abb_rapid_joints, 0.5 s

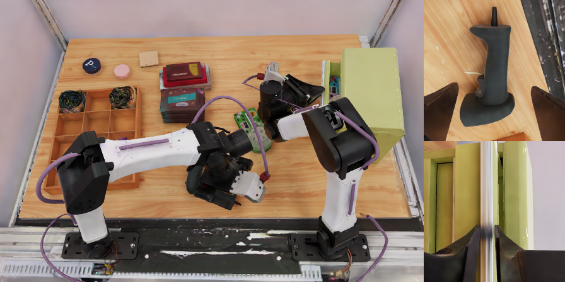R joints 24 113 52 45 70 -67, 423 -304 135, 68 -72 -11, -3 -18 98, 17. L joints -65 103 79 -57 11 50, 143 -11 87, -10 -23 -97, -90 43 0, 85. Camera -187 -27 936, 48 3 -88, 1 -100 -3
T_ROB_R: MoveAbsJ [24.2,112.5,51.8,44.6,69.8,-66.5], vmax, fine, tool0;
T_ROB_R: g_MoveTo 17.3;
T_ROB_L: MoveAbsJ [-64.7,103.3,79.4,-56.5,10.9,49.9], vmax, fine, tool0;
T_ROB_L: g_MoveTo 85.1;

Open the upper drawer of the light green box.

T_ROB_R: MoveAbsJ [31.1,116.9,62.2,31.7,75.1,-58.5], vmax, fine, tool0;
T_ROB_R: g_MoveTo 3.9;
T_ROB_L: MoveAbsJ [-65.2,106.9,70.4,-44.0,10.9,49.9], vmax, fine, tool0;
T_ROB_L: g_MoveTo 74.8;
